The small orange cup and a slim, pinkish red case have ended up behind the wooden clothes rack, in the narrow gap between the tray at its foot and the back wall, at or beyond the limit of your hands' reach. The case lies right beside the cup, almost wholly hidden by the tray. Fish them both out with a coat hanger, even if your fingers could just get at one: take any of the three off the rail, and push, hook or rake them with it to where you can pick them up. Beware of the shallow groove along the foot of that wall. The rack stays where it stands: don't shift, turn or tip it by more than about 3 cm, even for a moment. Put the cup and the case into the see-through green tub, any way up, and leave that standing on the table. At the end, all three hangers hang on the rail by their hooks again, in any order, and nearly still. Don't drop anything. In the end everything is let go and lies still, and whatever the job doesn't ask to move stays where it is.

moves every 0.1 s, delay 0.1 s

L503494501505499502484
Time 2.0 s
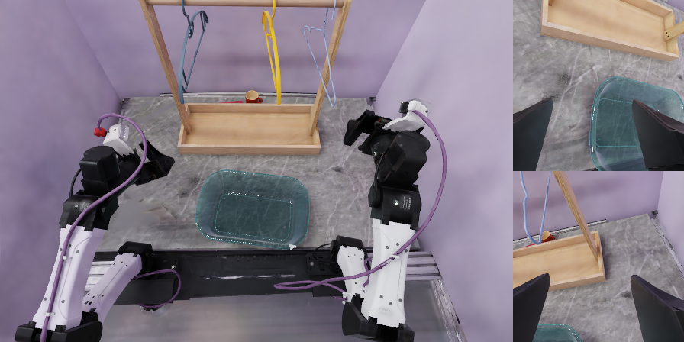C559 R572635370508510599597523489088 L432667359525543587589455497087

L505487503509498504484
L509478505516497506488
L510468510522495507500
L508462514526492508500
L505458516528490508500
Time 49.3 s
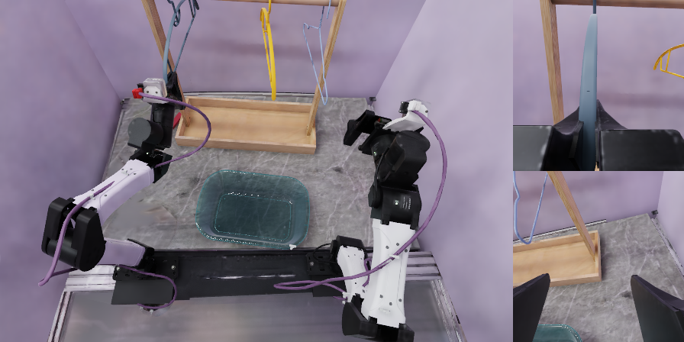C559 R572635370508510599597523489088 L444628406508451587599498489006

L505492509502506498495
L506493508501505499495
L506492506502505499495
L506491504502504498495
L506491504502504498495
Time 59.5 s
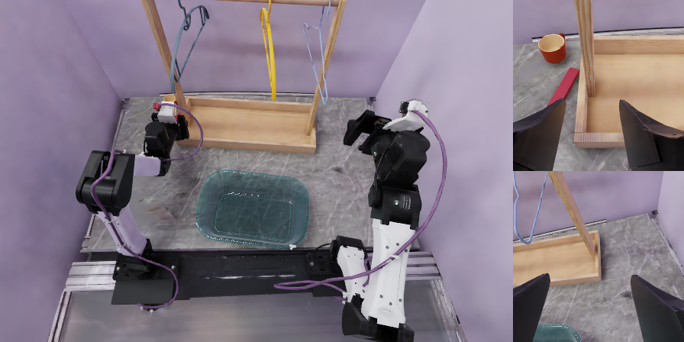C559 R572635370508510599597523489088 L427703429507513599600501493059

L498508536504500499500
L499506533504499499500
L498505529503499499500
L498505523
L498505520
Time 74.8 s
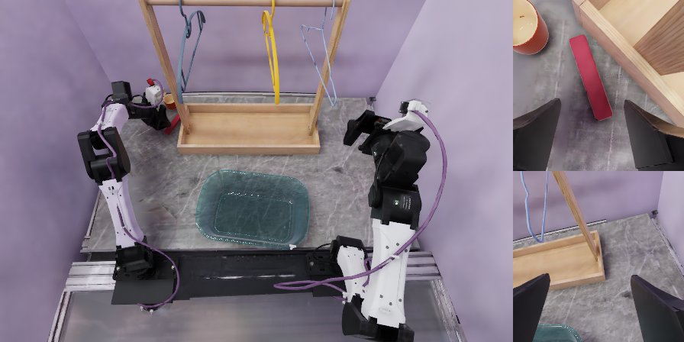C559 R572635370508510599597523489088 L407718443555561557573499431070

L508499501500503499500
L508498501501503499500
L507499500501503499500
L505499500
L503499499
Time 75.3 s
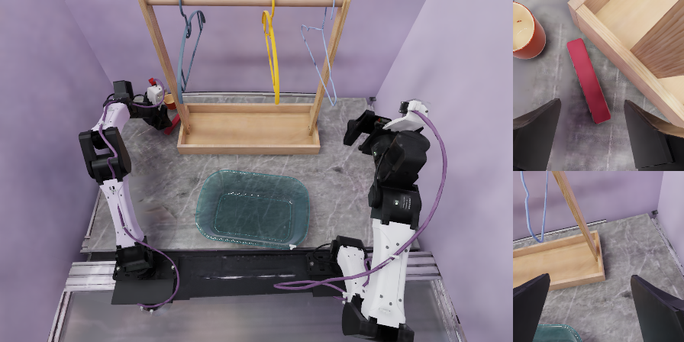C559 R572635370508510599597523489088 L409718444556561556571500430070

hold
hold
hold
hold
hold
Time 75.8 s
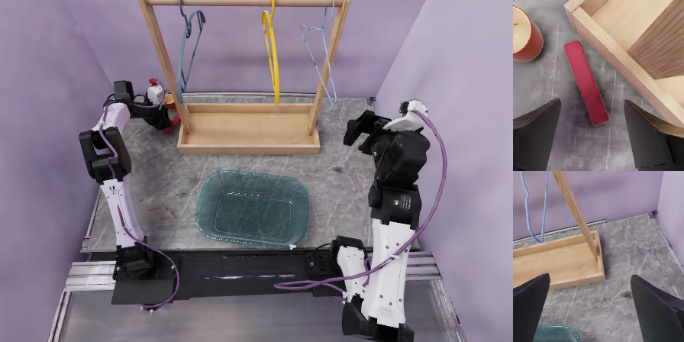C559 R572635370508510599597523489088 L410718443557560556570499429070

hold
hold
L499502502500496500484
L500503503500492500484
L501506506501486499488
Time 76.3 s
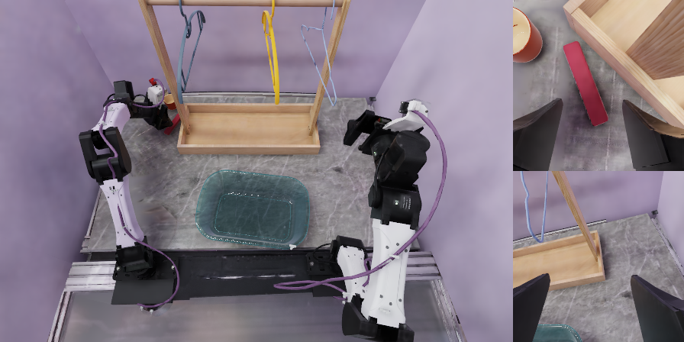C559 R572635370508510599597523489088 L410718444557560556571499429055

L502506507501481500500
L501498511504477501500
L499484517508475502500
L495476521511478503500
L493478520511482502500
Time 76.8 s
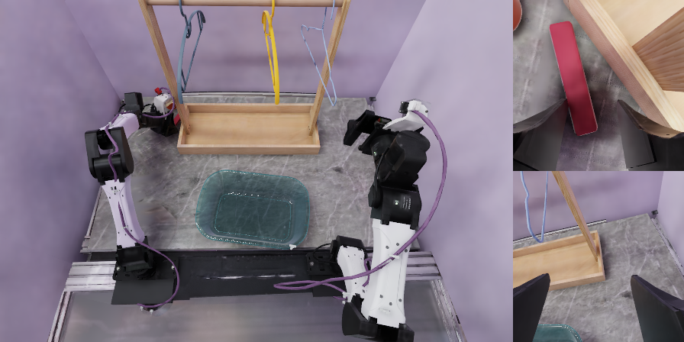C559 R572635370508510599597523489088 L413729442547562562582493444054

L491485517509487502500
L491491512507490502500
L492493509506492502500
L493495507505494502500
L494499505504494502500
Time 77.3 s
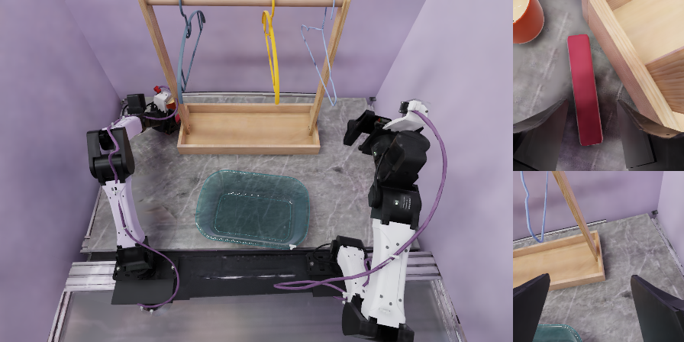C559 R572635370508510599597523489088 L413729445543559568586496450054

L494501505503495502500
L494502504503495502500
L494504503502495502500
L495506503502495502500
L495506502501495502500
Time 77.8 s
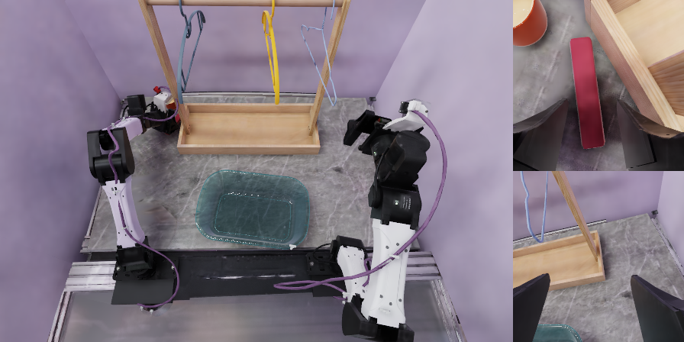C559 R572635370508510599597523489088 L412729446542558570586497450054

L495506502501495502500
L495506502501495502500
L495506501500495502500
L495506501500495502500
L495506501500496502500
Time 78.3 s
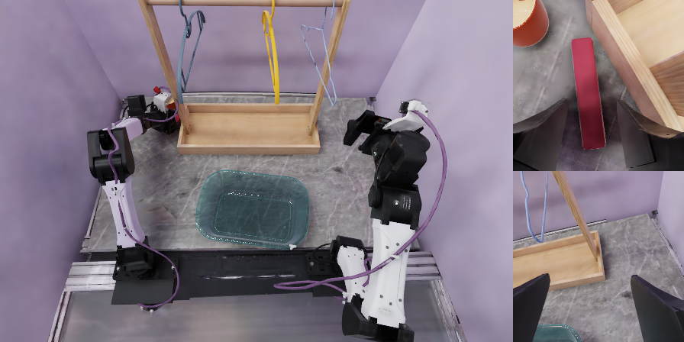C559 R572635370508510599597523489088 L412729446541557571587498451054

L496505501500496502500
L498503501
hold
hold
hold
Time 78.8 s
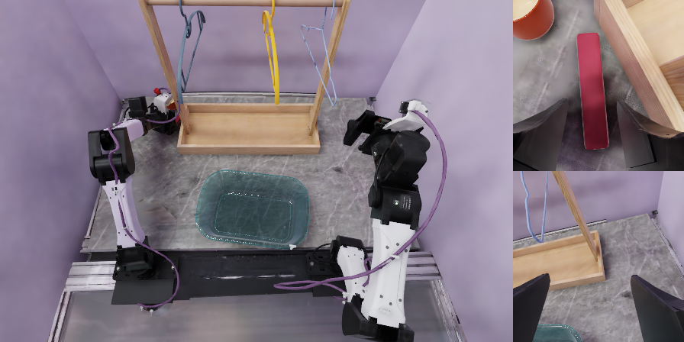C559 R572635370508510599597523489088 L411730446538558572589500454054

hold
L500499499500501499460
L500500499500501499460
L500499499500501499460
L500500499500501500474
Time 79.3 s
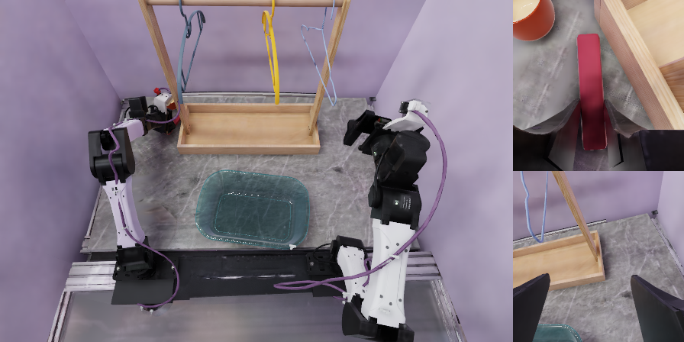C559 R572635370508510599597523489088 L411730447538558572589500454026

L500500499500501500474
L500499499500501500474
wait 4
L496487497
L492474495
L488457490
L485440485
L483433478501502500490
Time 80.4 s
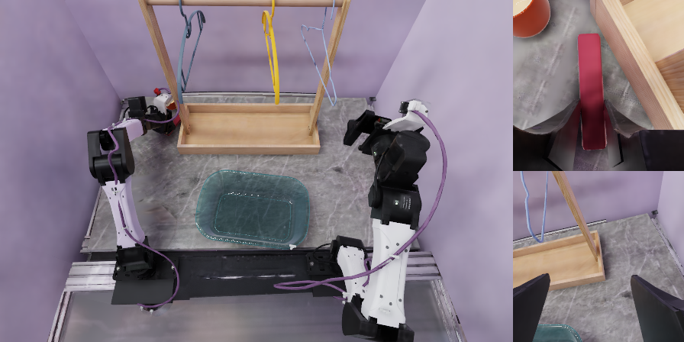C559 R572635370508510599597523489088 L411729443539561568588497453026

L483427476505503500490
L488430471508505501490
L493441464508507500490
L496452459506508500490
L497458459506508500490
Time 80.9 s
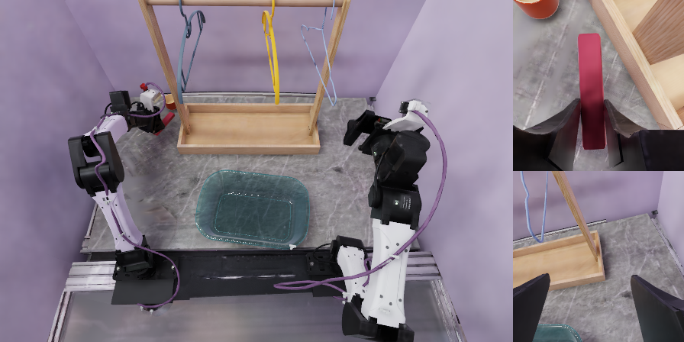C559 R572635370508510599597523489088 L406714431542561567586496450026

L495459460506508500490
L496457460506508500490
L498456461507508500490
L500458461507508500490
L505462460506509500490
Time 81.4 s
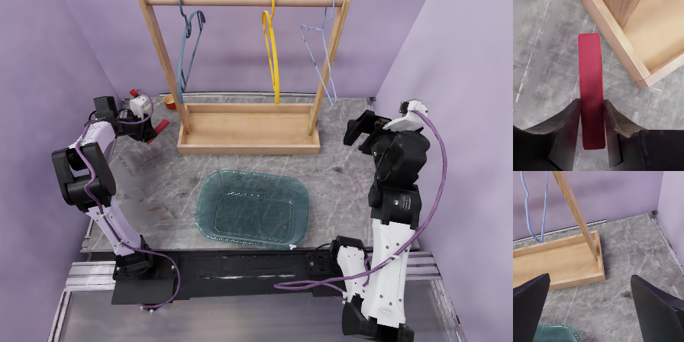C559 R572635370508510599597523489088 L404706415546561565583497444026

L507466461505509500490
L511469462504509500490
L514472462504508499490
L518474463504508499490
L520475464504508499490
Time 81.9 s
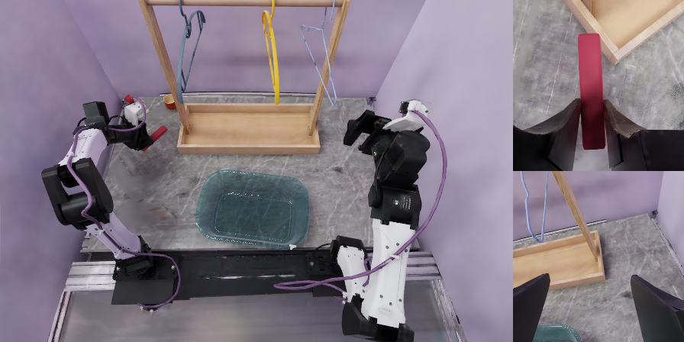C559 R572635370508510599597523489088 L407700402551560561578498438026

L523477467504508499490
L527478469504508499490
L531482470503507498490
L537483471503508498490
L542485473503508498490
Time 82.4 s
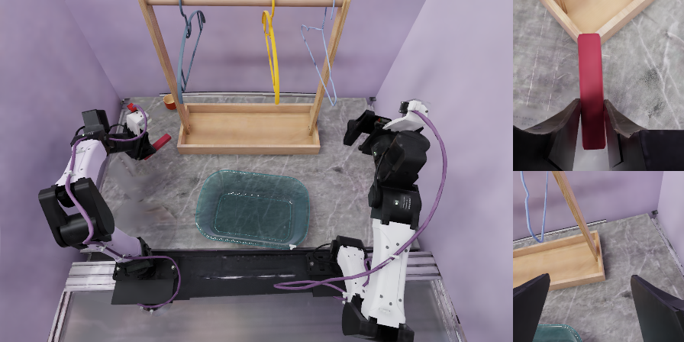C559 R572635370508510599597523489088 L414696390554560559574499433026

L543486475503507498490
L544488477502506498490
L543489479502504498490
L540489483503503499490
L539490485504501500490
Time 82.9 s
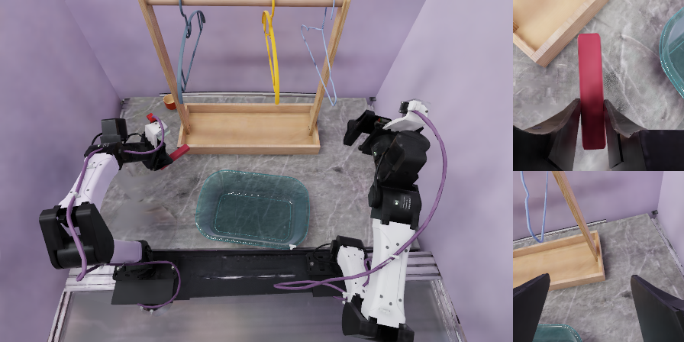C559 R572635370508510599597523489088 L432695379562559551565496424026

L537489487504501500490
L537489488504500500490
L537489489505500500490
L537490489505499500490
L537490490505499500490
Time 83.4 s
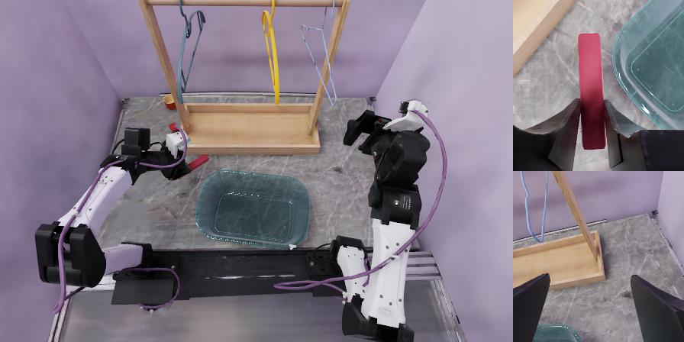C559 R572635370508510599597523489088 L448696370566560545559496419026

L537488491505499499490
L537487493506498499490
L537487493506498498490
L538487492506498498490
L538486493506498497490
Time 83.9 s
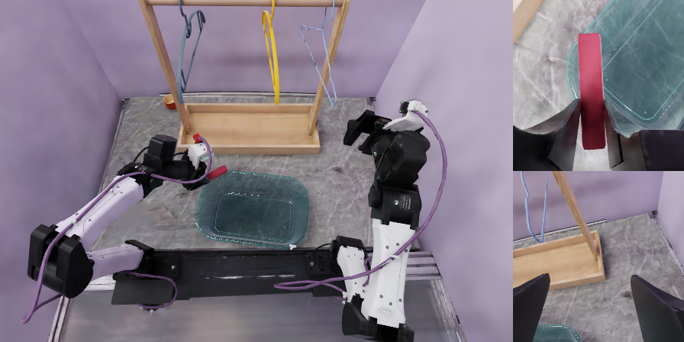C559 R572635370508510599597523489088 L463697362568562539552496415026

L539485494507497497490
L540485495507497497490
L541487495506497497490
L542488496506497496490
L543486497506497495490
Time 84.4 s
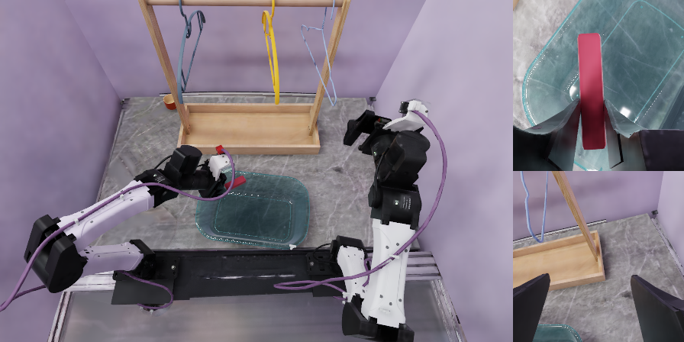C559 R572635370508510599597523489088 L478699353569564534546498411026

L545481498507497494490
L547477500507497493490
L549474500508497492490
L549474503508497491490
L547477503508497490490
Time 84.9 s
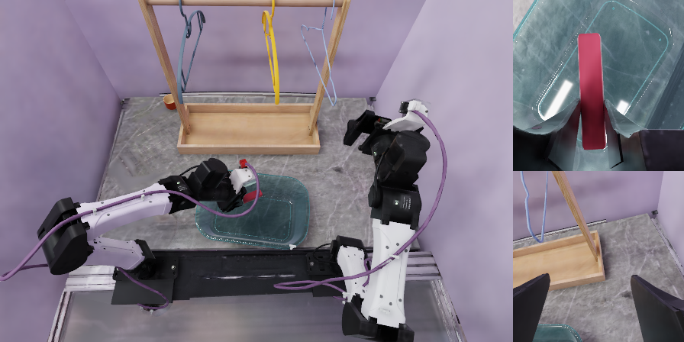C559 R572635370508510599597523489088 L492703345568567530541498409026

L543484505508496490490
L539489506507495490490
L536496508507495489490
L532502509507495489490
L527512509507495490490
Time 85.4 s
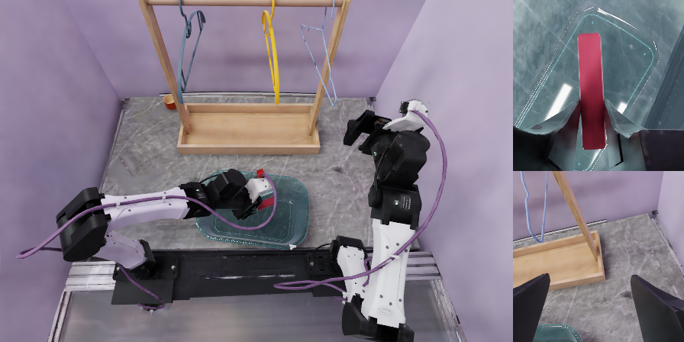C559 R572635370508510599597523489088 L502709342570565529539499408026

L522520508506495491490
L519509509506495491490
L519504510506495490490
L521497512507495489490
L521498511507496489490
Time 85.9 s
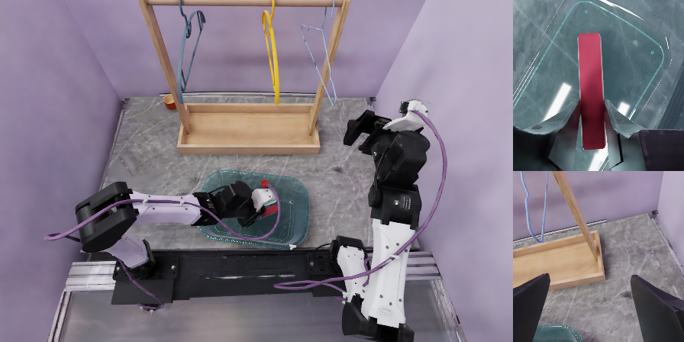C559 R572635370508510599597523489088 L504721341569566530540499408026

L518498510506496491490
L515497509505496491490
L515493510506495491490
L515492510506496491490
L514492509505496492490
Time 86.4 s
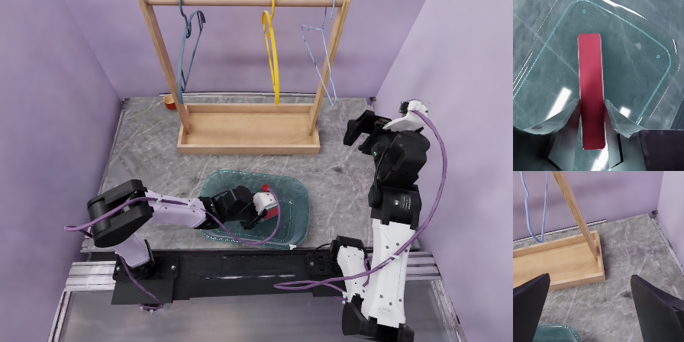C559 R572635370508510599597523489088 L505727341570565530540500408026

L513492509505496492490
L511493509505496492490
L510495508504496493490
L509496508504496494490
L508495507503496495490
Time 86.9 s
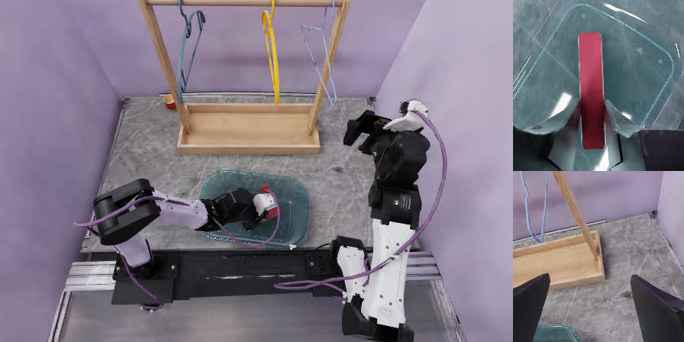C559 R572635370508510599597523489088 L507729342572562531540500408026

L507494507503496496490
L505494506503496496490
L505494506503496497490
L505494506503496497490
L505494506502496497490
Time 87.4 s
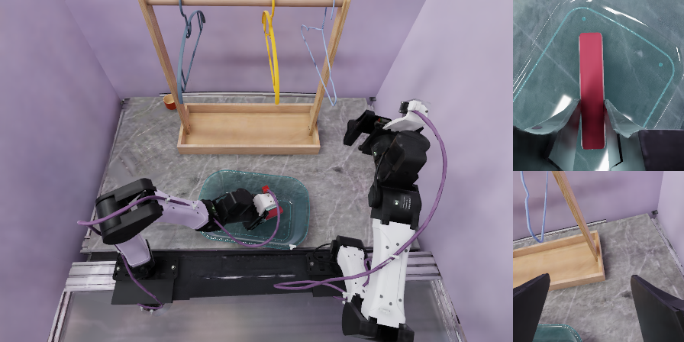C559 R572635370508510599597523489088 L507729342573561532540500408026

L505494506502496497490
L504494505502497497490
L504494504502498498490
L503494502
L503494501
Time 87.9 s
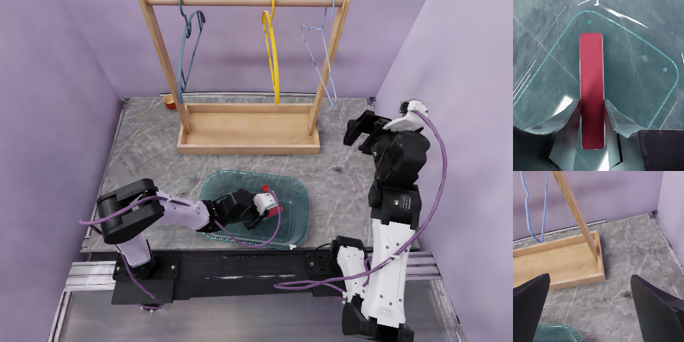C559 R572635370508510599597523489088 L507729343572560536543501410026

L503495501
L503495501
L503495500
L503496500
L502496500
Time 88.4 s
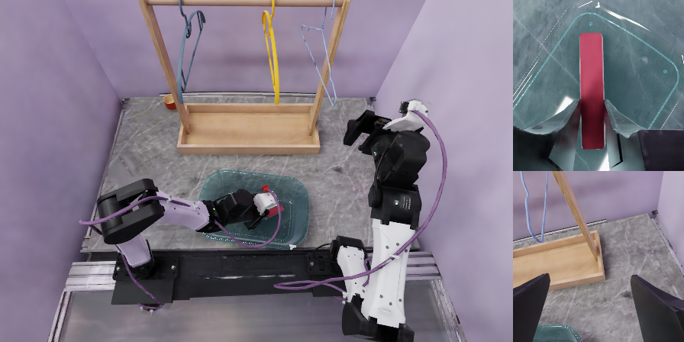C559 R572635370508510599597523489088 L508728343572559536544501410026

L502496500
L502496500
L502496500
L502496500
L502497501
L502497501
L502497501
L502497501
L502497501
L502497501500500499520
L501497500500500499520
L501498500500500499519
L497502499
L494508497498500503500
L494510497498500504500
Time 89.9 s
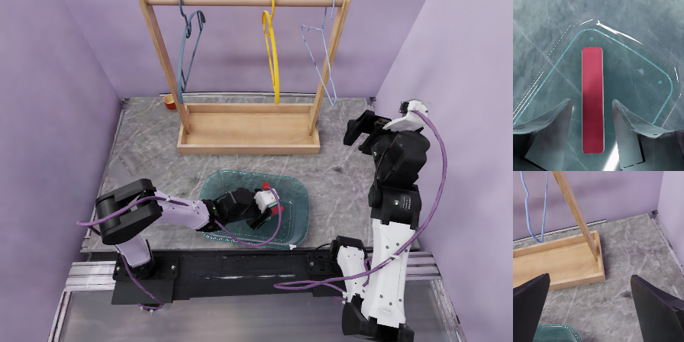C559 R572635370508510599597523489088 L510725344575555537544501410045

L494510497498500504500
L494510497498500504500
L494510497498500503500
L495509497498500503500
L495508498
L496507498
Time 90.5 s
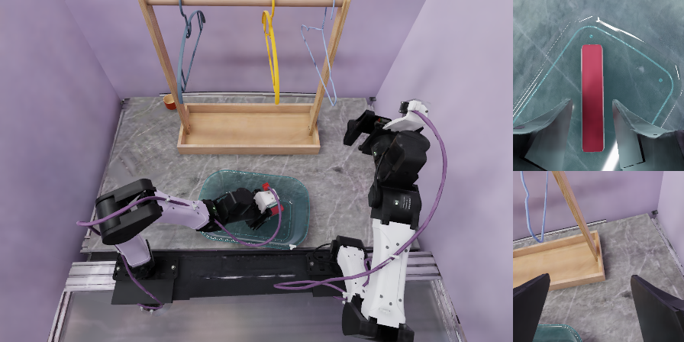C559 R572635370508510599597523489088 L509726344574557537544501410045

L496506498
L497505499
L498504499
L498504499
L498504500
L498504500
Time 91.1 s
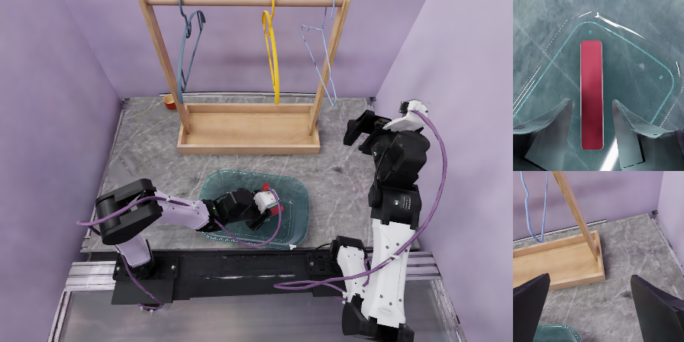C559 R572635370508510599597523489088 L509726343573558536544501410045

L499503500
hold
hold
hold
hold
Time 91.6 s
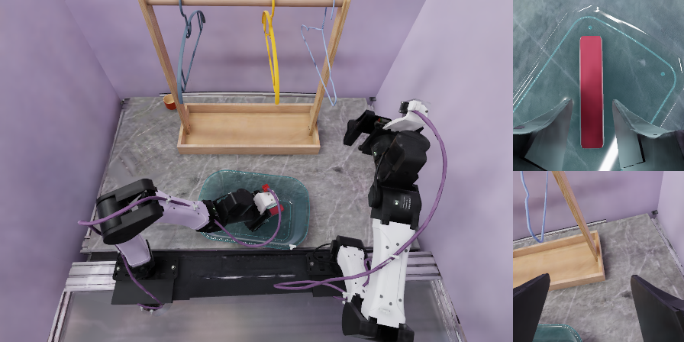C559 R572635370508510599597523489088 L508727343573559536543501410045

L499487500
L497475499
L495456498
L495437499
L492424503502500497500
L486422505502500497500
L472433508
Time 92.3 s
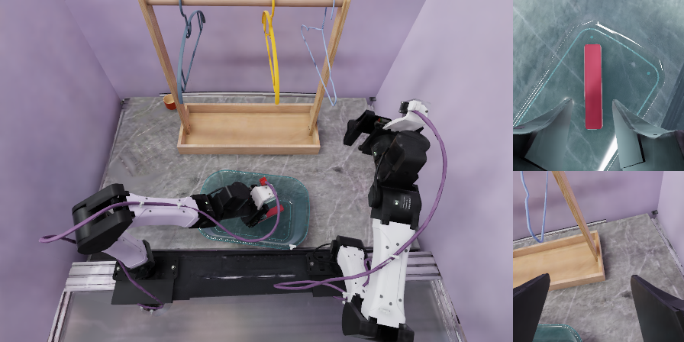C559 R572635370508510599597523489088 L506709342574556536543501410045

L462442512
L456459517500497503535
L456471518500496503535
L457485518501495502525
L458492520502495502500
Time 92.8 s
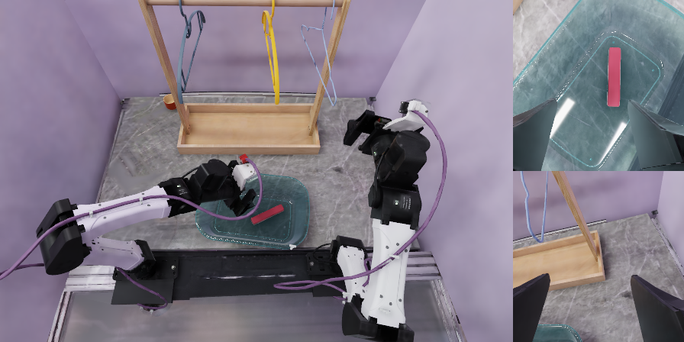C559 R572635370508510599597523489088 L492694349572557541550499413079

L458496521503494501500
L457501521503494501500
L458501520502494500500
L459500521503494500500
L461498521503494499500
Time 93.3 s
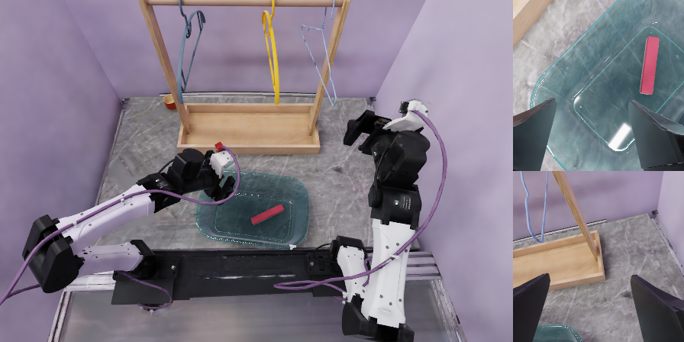C559 R572635370508510599597523489088 L475694359566556551561500421079

L461498520504494499500
L462498520504494499500
L462497520504495499500
L463496522504495499500
L463496522505495499500
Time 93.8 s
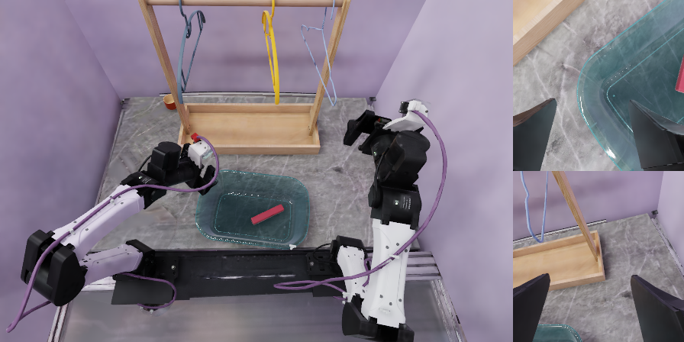C559 R572635370508510599597523489088 L459696369559555560571500430079

L464497522505495499500
L465497522505496499500
L465495524506496499500
L465496525506495499500
L466495526506495499500
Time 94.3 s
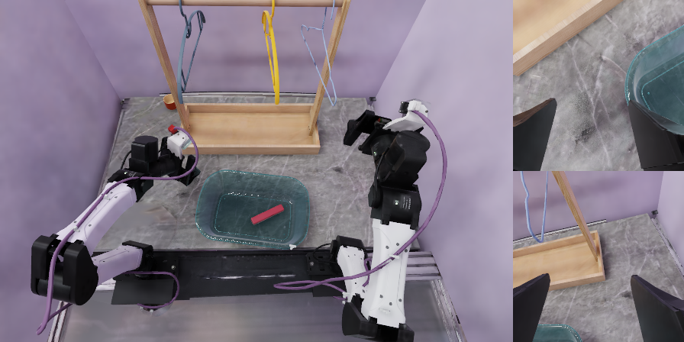C559 R572635370508510599597523489088 L443697377551554567580499440079

L466494527507495499500
L465493528507495499500
L465491529508495500500
L464488531508495500500
L464484533509495500500
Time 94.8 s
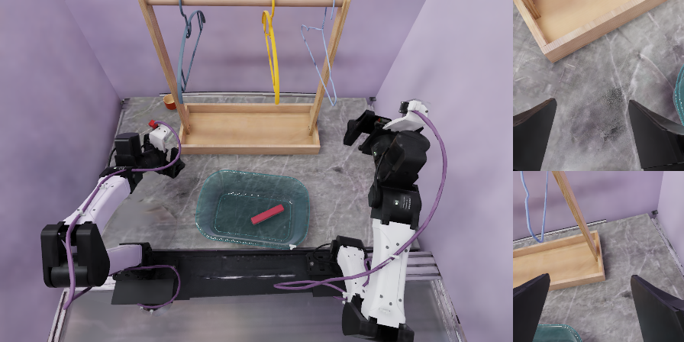C559 R572635370508510599597523489088 L428702384543554572587497451079

L463480535510495500500
L463479535511494500500
L463480535511494501500
L462481535510494501500
L462482536510494501500
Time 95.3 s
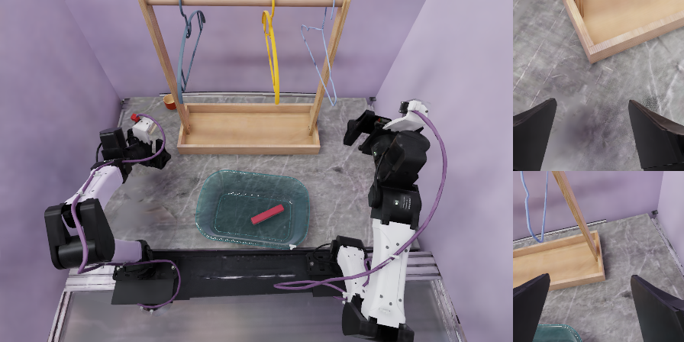C559 R572635370508510599597523489088 L413703394534552578592497462079

L462482536510494501500
L465483537509494502500
L468484537509494501500
L472484539509495501500
L472486539509494501500
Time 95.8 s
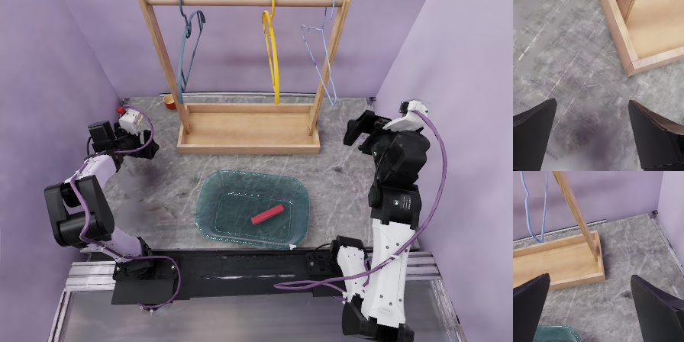C559 R572635370508510599597523489088 L401704405527549583595497470079

L475488540508494501500
L476488541508494502500
L479489542507493502500
L480490543507493502500
L484492544507493502500
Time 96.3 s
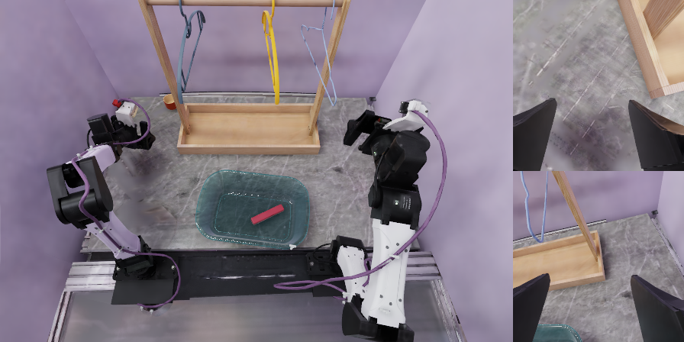C559 R572635370508510599597523489088 L395708417523548585597496476079

L488494544507494502500
L493495545506495503500
L500495547506496503500
L506495549506497503500
L508497550506497502500
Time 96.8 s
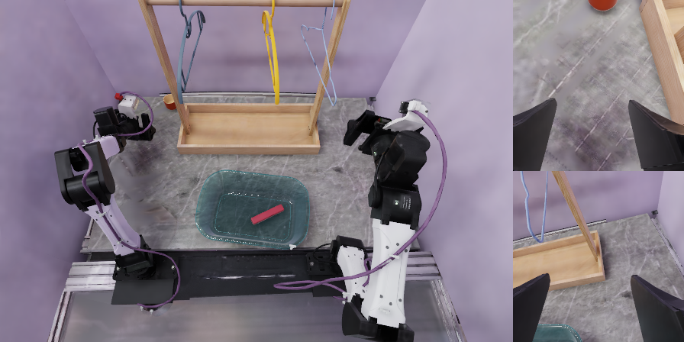C559 R572635370508510599597523489088 L393713430519547586598497480079

L510499549506497502500
L511500549506497502500
L512500549506498502500
L513499550506498502500
L513497549506498502500
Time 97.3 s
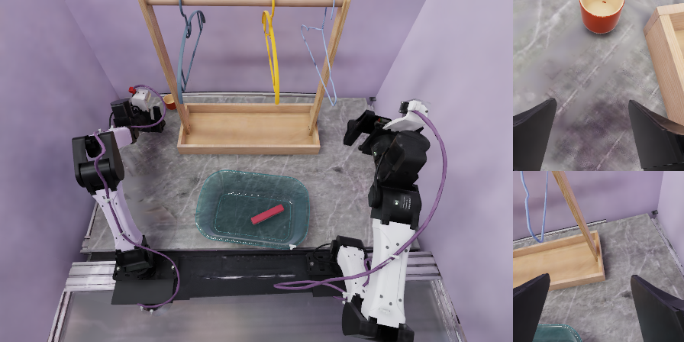C559 R572635370508510599597523489088 L398720446518547586598497481079

L511497544505498502500
L509495536505498502500
L507495529504498502500
L506495524503498501500
L506495521502498501500
